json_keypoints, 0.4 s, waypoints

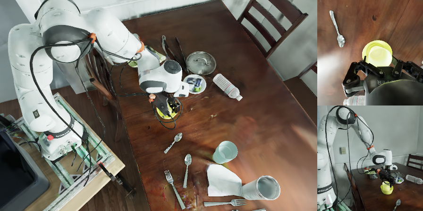R 456 -252 66, 0 0 -100, 9 100 0, 88. Camera 47 -571 1066, 33 32 -89, 71 -70 2
{"arm": {"points": [455.5, -252.4, 185.6, 450.7, -306.3, 65.6, 460.4, -198.6, 65.5]}}

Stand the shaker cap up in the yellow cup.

{"arm": {"points": [453.3, -245.9, 231.5, 448.7, -299.5, 111.2, 458.4, -191.3, 111.7]}}
